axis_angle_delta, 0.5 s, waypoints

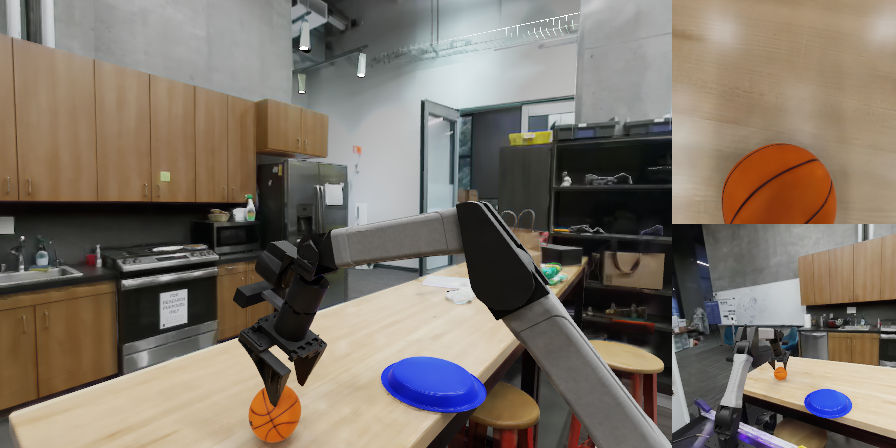R 495 65 86, 42 6 -91, 14 -99 -1, 72. Camera 84 473 406, 61 -79 -7, -79 -62 2

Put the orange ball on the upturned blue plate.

position: 1.2 0.8 -1.6; rotation: 0.26 -0.93 -0.27 1.2; gripper: 7.4
